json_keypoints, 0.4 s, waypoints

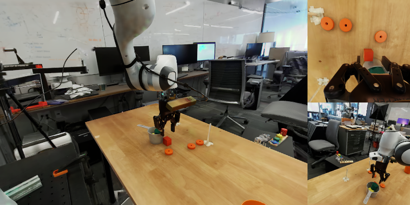R 584 162 69, -1 1 -100, -100 -4 1, 61. Camera 207 -354 425, 49 82 -31, 85 -53 -5
{"arm": {"points": [584.3, 161.4, 189.4, 624.0, 163.8, 69.2, 543.2, 160.5, 69.6]}}

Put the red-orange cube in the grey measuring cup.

{"arm": {"points": [586.9, 162.0, 161.1, 627.1, 164.1, 41.2, 547.1, 160.6, 41.0]}}
